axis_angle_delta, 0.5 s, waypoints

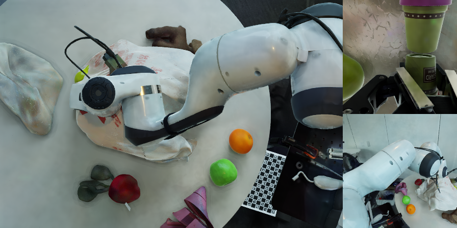R 728 242 21, 15 -8 -99, -88 44 -17, 43. Camera 472 361 1045, 7 -16 -98, -91 -41 0

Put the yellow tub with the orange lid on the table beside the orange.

position: 0.2 0.0 1.1; rotation: -0.15 -0.28 0.95 0.1; gripper: 0.3
